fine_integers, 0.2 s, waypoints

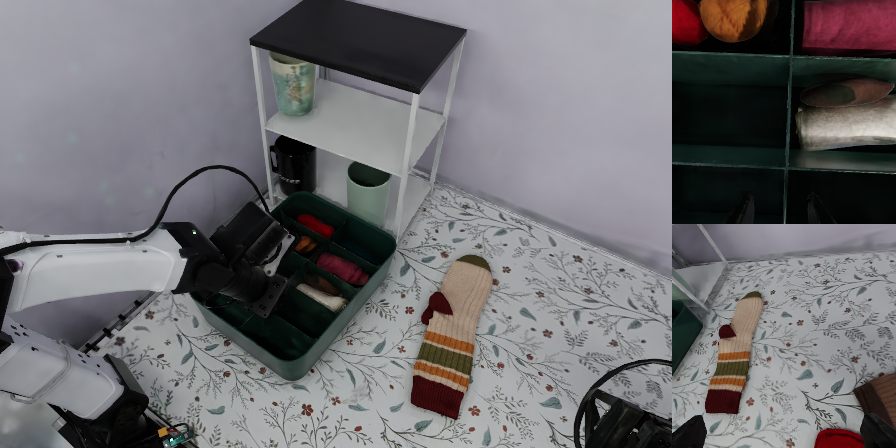R 318 -158 206, 72 44 -54, 32 -90 -29, 95. L 287 348 67, 49 0 -87, 0 -100 0, 32. Camera -49 -8 755, 56 38 -73, 56 -83 0
31817,-15766,20590,-24301,-2302,-12052,9500,28708,34788,6678,-30361,9,-7890,3235

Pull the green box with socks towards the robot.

31828,-15769,20611,-24298,-2301,-12063,9500,28713,34574,5759,-30378,523,-8049,0
